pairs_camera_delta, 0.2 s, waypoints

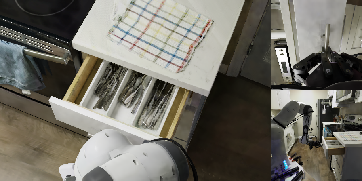R -87 171 1410, 39 -62 69, -12 70 70, 13. Camera 1190, 0 -46 -89

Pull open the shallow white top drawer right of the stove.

position x=-25 y=+50 z=-29 rotation rx=-1.1 ry=-1.3 rz=-0.4 grip=-13
